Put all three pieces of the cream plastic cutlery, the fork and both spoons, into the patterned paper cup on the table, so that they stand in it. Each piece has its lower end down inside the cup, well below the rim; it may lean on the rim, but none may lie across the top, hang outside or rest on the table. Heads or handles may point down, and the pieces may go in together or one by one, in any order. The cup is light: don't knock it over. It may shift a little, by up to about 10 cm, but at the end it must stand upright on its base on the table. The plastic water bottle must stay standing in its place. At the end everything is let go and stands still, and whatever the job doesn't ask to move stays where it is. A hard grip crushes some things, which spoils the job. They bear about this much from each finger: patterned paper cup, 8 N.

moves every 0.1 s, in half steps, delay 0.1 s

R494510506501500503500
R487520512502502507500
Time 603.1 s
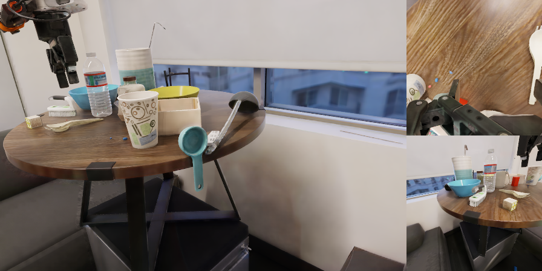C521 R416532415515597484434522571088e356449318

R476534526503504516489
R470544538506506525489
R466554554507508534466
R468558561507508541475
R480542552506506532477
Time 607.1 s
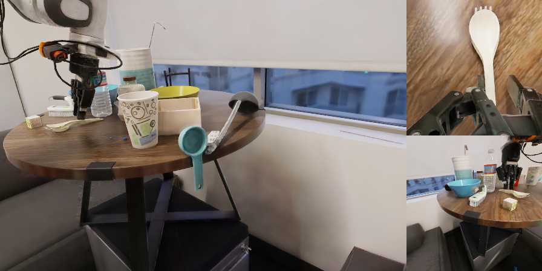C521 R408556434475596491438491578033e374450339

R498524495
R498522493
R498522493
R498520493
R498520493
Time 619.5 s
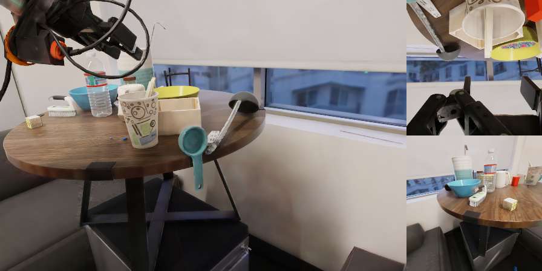C521 R463512390547554570418498556062e343470274

R494502492
R494502492
R496500492
R496498492
R498496495
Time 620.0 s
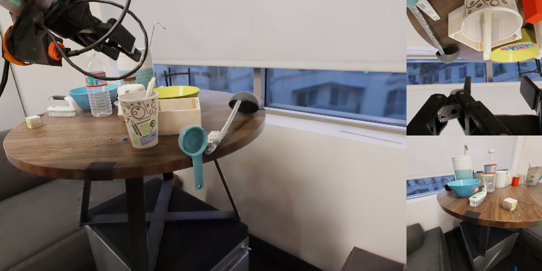C521 R462512389546555570418497557061e343471274

R499498497
hold
hold
hold
hold
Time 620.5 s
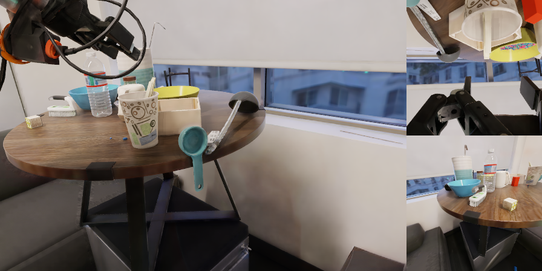C521 R462512388546555570418497557061e342471274

hold
hold
hold
hold
hold
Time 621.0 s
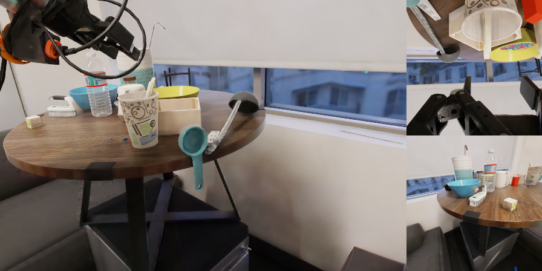C521 R462512388546555570418497557061e342471274

hold
hold
hold
hold
hold
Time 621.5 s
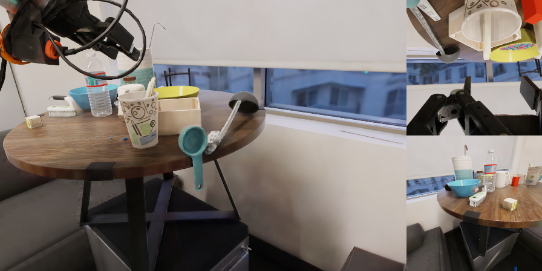C521 R462512388546555570418497557061e342471274

done
